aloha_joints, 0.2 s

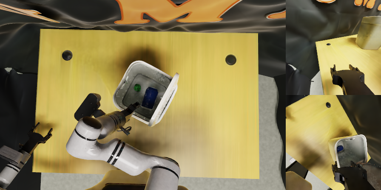R joints -45 -88 14 -38 -56 -104 186, 326 -15 345, 14 -28 -95, 77 -58 28, 64. L joints 15 -112 24 80 106 100 -92, 232 424 112, 75 -31 -59, -39 -92 -1, 64. Camera 351 -59 1134, 5 0 -100, 2 -100 0
[0.265, -1.962, 0.414, 1.400, 1.853, 1.754, -1.605, 1.00, -0.789, -1.541, 0.249, -0.661, -0.984, -1.824, 3.250, 1.00]

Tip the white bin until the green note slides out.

[0.265, -1.962, 0.414, 1.400, 1.853, 1.754, -1.605, 1.00, -0.801, -1.562, 0.275, -0.662, -1.002, -1.838, 3.271, 1.00]
